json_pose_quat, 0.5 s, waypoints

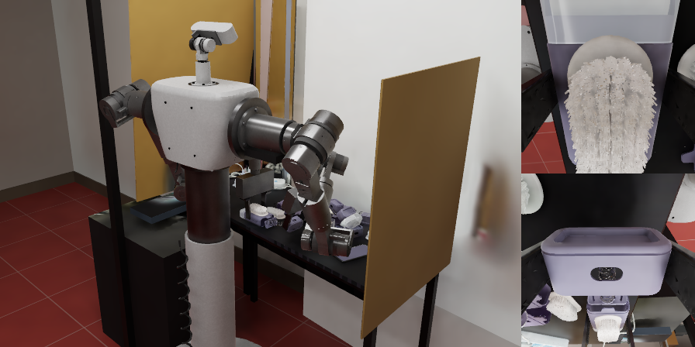R 370 -68 65, 5 37 -93, -99 14 1, 74. L 400 144 33, 0 -2 -100, 99 -15 1, 74. Camera -1029 -1089 894, 72 61 -34, 65 -76 0
{"right": {"position": [0.370, -0.068, 0.065], "rotation": [0.144, -0.643, 0.741, 0.128], "gripper": 0.074}, "left": {"position": [0.400, 0.144, 0.033], "rotation": [0.009, 0.757, 0.653, -0.006], "gripper": 0.074}}

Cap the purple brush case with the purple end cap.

{"right": {"position": [0.374, -0.040, 0.052], "rotation": [0.117, -0.644, 0.749, 0.104], "gripper": 0.034}, "left": {"gripper": 0.033}}
